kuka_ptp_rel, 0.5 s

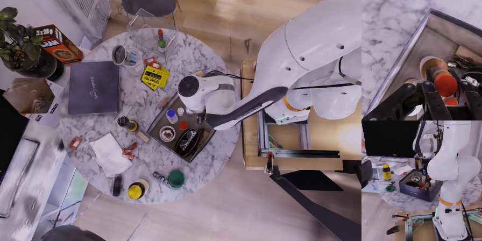R joints 4 5 4 -146 3 138 8, 380 59 160, -26 1 -96, 6 100 0, 27. Camera 487 251 996, 0 -18 -98, -100 -4 0

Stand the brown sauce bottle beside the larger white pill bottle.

PTP_REL {A1 0.04, A2 1.76, A3 -0.02, A4 0.02, A5 -0.08, A6 1.74, A7 0.05}
GRIP(0.3)
